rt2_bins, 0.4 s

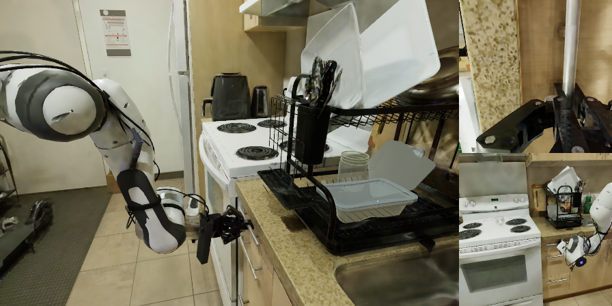R 762 -76 -87, 79 -59 -15, -12 10 -99, 13. Camera 189 -483 411, 71 61 -34, 65 -76 -1

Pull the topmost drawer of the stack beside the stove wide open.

0 98 150 128 127 129 129 255
